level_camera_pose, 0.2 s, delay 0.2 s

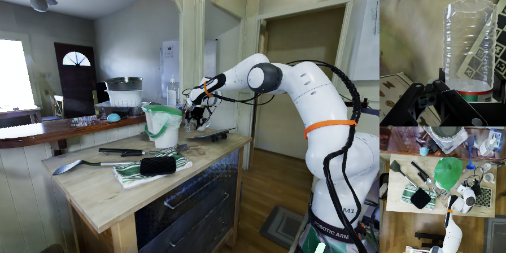R 18 315 1181, -28 91 30, 87 37 -31, 60. Camera 403, 0 26 97, 100 0 0
R505579545472591530587537469060

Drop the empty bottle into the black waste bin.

R508572524470592524586537464020
